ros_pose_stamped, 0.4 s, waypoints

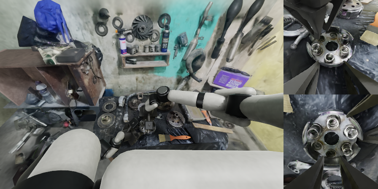R 435 29 38, 1 0 -100, -1 100 0, 30. L 373 76 17, 50 -70 -51, -81 -58 1, 46. Base. Camera 64 63 634, 71 1 -70, 1 -100 0
right_pose: {position: {x: 0.4348, y: 0.0293, z: 0.0381}, orientation: {x: -0.005, y: 1.000, z: 0.002, w: 0.003}}
right_gripper: {position: 0.0304}
left_pose: {position: {x: 0.3732, y: 0.0758, z: 0.0168}, orientation: {x: 0.772, y: -0.396, z: 0.441, w: 0.230}}
left_gripper: {position: 0.0456}
base: {forward: 0.0000, left: 0.0000, turn_left: 0.000}

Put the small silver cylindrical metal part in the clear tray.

right_pose: {position: {x: 0.4358, y: 0.0296, z: 0.0150}, orientation: {x: -0.003, y: 1.000, z: 0.000, w: 0.005}}
right_gripper: {position: 0.0299}
left_pose: {position: {x: 0.3734, y: 0.0762, z: 0.0167}, orientation: {x: 0.773, y: -0.396, z: 0.441, w: 0.228}}
left_gripper: {position: 0.0398}
